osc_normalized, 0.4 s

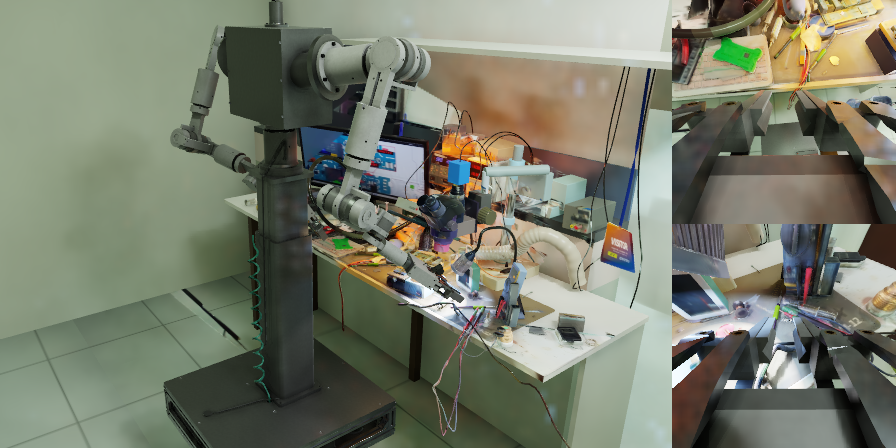R 427 -404 64, 72 -36 -59, -48 -87 -6, 21. L 289 143 129, 57 -5 -82, -9 -100 0, 27. Base. Camera -857 -1524 907, 55 76 -34, 81 -59 0

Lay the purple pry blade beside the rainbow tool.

[0.192, 0.067, -0.033, -0.013, -0.069, -0.088, 0.40, 0.000, 0.000, 0.000, 0.000, 0.000, 0.000, 0.21, 0.000, 0.000, 0.000]
